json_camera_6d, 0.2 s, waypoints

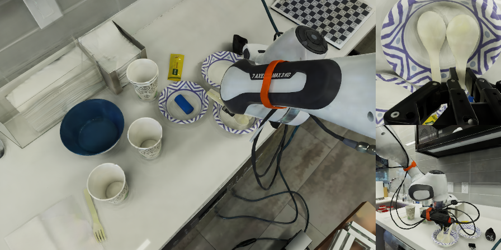R 116 -52 816, -30 29 91, -56 72 -42, 12. Camera 759, 0 -46 -89
{"arm": {"position": [0.116, -0.052, 0.816], "rotation": [0.770, 0.636, 0.053, -0.562, 0.715, -0.415], "gripper": 0.012}}

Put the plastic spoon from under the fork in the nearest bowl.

{"arm": {"position": [0.116, -0.052, 0.829], "rotation": [0.772, 0.632, 0.067, -0.562, 0.728, -0.393], "gripper": 0.000}}
